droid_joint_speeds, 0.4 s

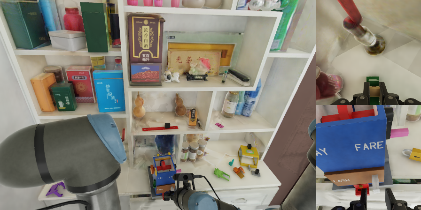R joints -15 -91 -151 -8 55 67, 370 -32 78, 65 11 -75, 6 -99 -10, 29. L joints -72 -111 -118 -16 75 75, 644 307 83, 48 -14 -87, -78 -52 -35, 16. Camera -95 108 817, 86 -9 -50, -8 -100 3

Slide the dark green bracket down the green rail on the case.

[0.04, 0.75, -0.10, -0.60, 0.43, 0.55, 0.66, 0.00, 0.00, 0.00, 0.00, 0.00, 0.00, 1.00]
